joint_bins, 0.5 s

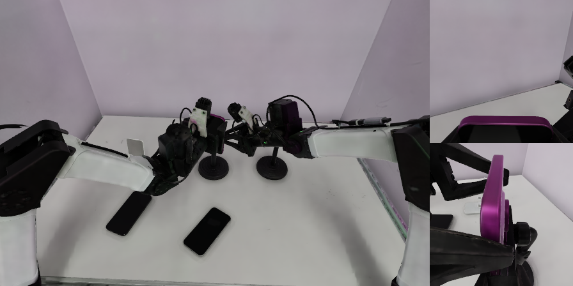R joints 33 110 75 12 -33 -17, 402 -25 194, 34 87 -35, 94 -35 5, 24. L joints -51 112 65 50 -29 3, 407 18 249, 92 -39 6, -38 -92 -5, 71. Camera -152 -2 645, 76 2 -65, 3 -100 1

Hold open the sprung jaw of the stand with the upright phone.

130 129 128 132 129 129 0 159 110 108 128 227 127 80
